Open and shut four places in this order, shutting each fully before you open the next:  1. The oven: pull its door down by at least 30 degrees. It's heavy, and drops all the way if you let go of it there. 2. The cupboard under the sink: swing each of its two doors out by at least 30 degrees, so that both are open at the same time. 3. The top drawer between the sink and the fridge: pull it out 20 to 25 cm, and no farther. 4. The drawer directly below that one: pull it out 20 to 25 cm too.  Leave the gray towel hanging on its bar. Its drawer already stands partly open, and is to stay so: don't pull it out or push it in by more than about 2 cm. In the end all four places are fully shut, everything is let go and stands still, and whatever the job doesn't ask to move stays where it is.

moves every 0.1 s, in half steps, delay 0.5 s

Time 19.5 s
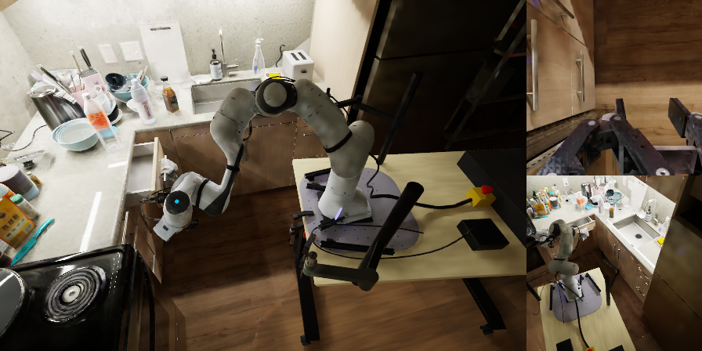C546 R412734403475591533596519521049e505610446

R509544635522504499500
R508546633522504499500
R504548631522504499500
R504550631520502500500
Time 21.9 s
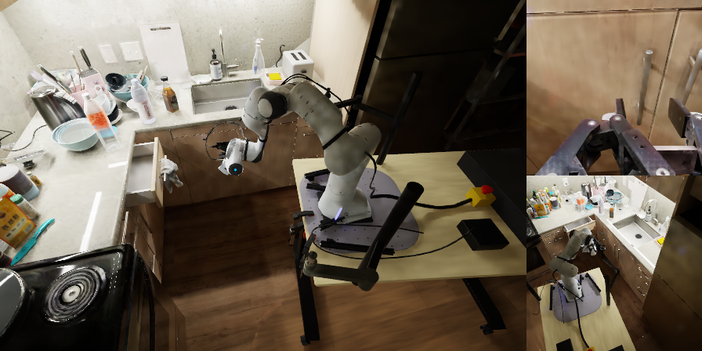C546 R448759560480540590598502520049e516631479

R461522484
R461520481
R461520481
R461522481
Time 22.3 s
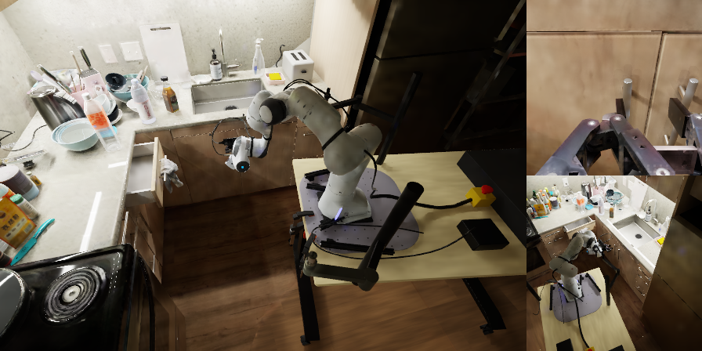C546 R453761576479531593598500522049e518639483

R461522481
R464520481
R473514487
R484508495
R497500502
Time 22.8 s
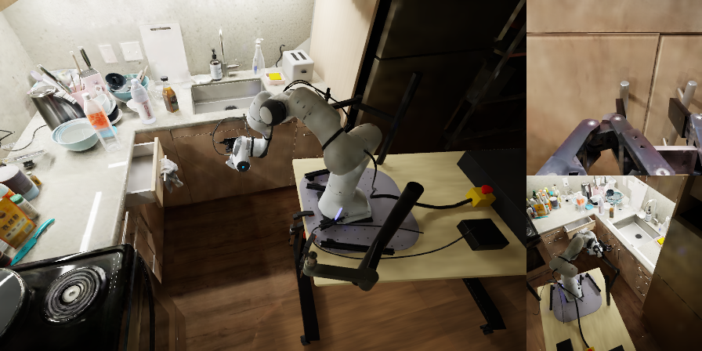C546 R454761577480531593598499522049e518640483

R504496505
R505496504
R507498503
R508498501
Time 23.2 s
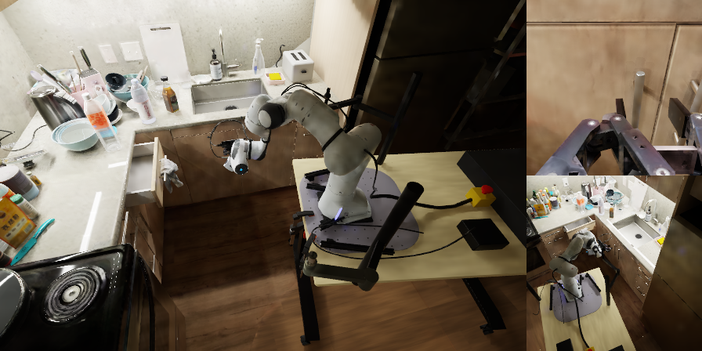C546 R449764574477530593597500524049e517643482

R507498500
R506498498
R503498498
R502498496
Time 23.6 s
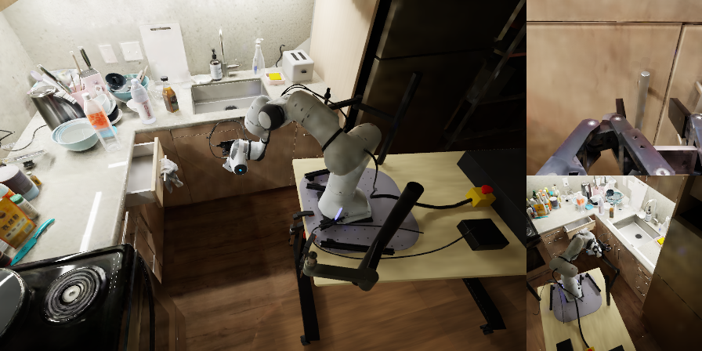C546 R448764574477530593597500524049e516644482

R502498496
R502498496
R503498498
R503498498
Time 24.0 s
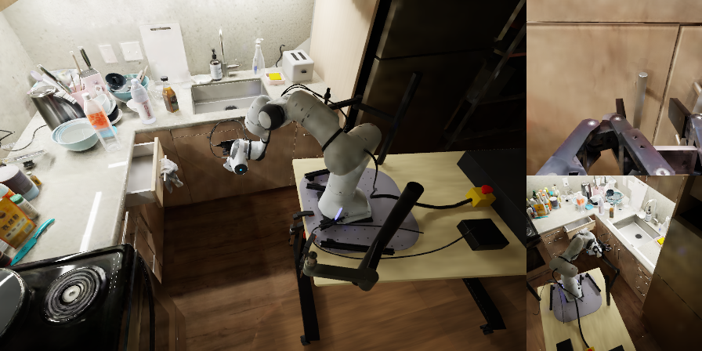C546 R449764575478530593597499524049e517644482

R504498499
R503496500
R502496499
R500496500
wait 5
R497510520
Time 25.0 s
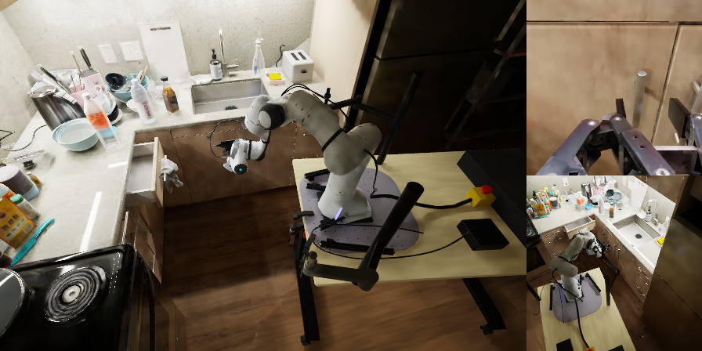C546 R449764575478530593597499523049e517644482

R491520539
R484524566
R478530585500502503500
R476532589
R474532586
R480530561
R487524537498498501500
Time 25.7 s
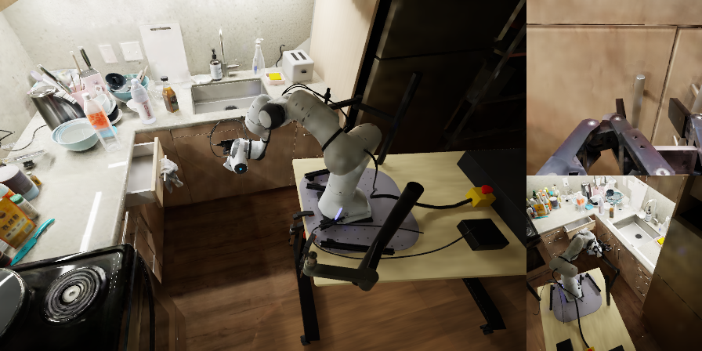C546 R449763577478530593597499523049e517644483

R490522517498498501481
R487518507498496501481
R487516502498496501484
R487516502498496501495
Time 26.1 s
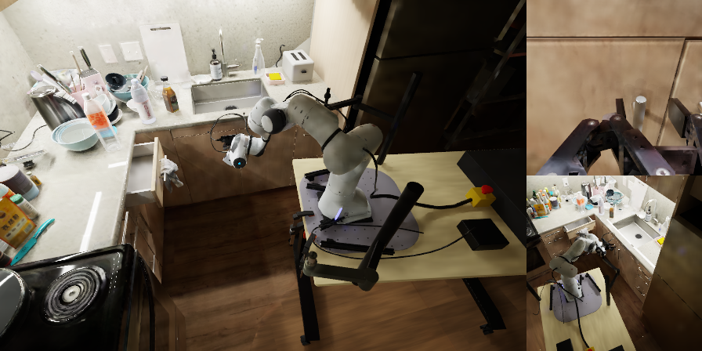C546 R448764588480530593598499521049e520652485

R488516504
R490516503
R491514504
R492508506
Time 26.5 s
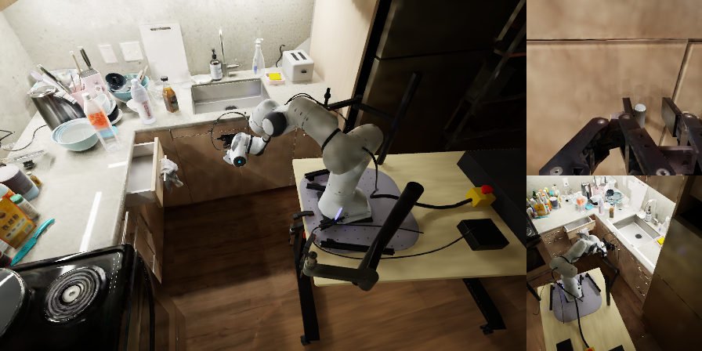C546 R448765591480530593598500521032e521656486

R494502505
R495498504
R497496502
R497494500502500499471
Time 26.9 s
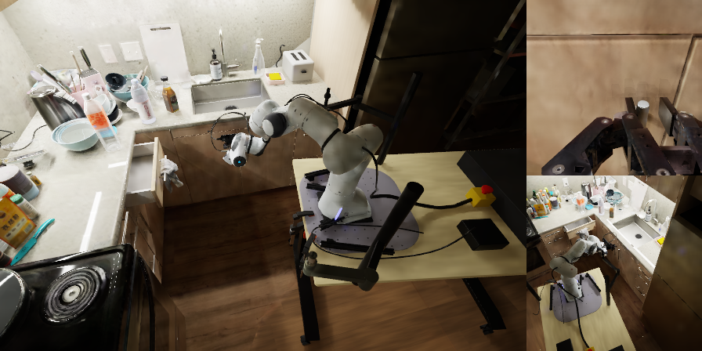C546 R447766591479531593598500522030e521657485

R499496496502500499471
R501496494500500500474
R503498493500500500484
R508490474500504500487
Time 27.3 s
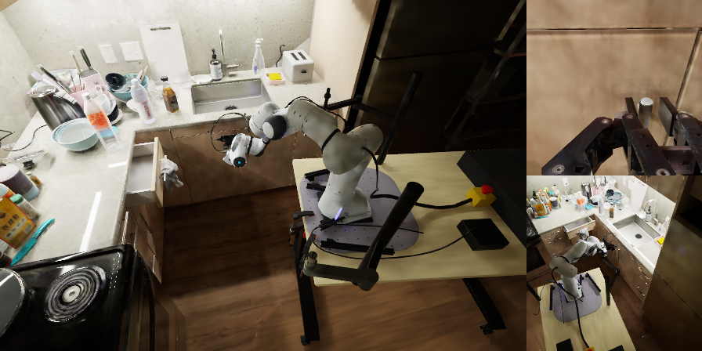C546 R447767592479531593598500522030e522660485

R513482453500506500487
R518482420500510500487
R524480394503514500490
R523480362504520499490
